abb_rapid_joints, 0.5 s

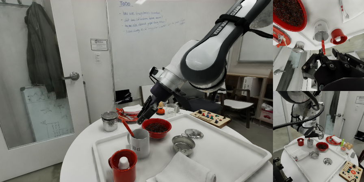R joints -34 56 42 -122 -25 183 -43, 610 218 185, 30 53 -79, -85 52 3, 43. Camera 225 436 415, 85 -46 -25, -48 -88 -3
MoveAbsJ [-33.8,55.6,42.3,-121.9,-25.5,182.6,-43.2], vmax, fine, tool0;
g_MoveTo 42.5;

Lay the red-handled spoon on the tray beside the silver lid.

MoveAbsJ [-35.9,58.4,44.3,-120.0,-26.9,182.5,-46.0], vmax, fine, tool0;
g_MoveTo 43.4;
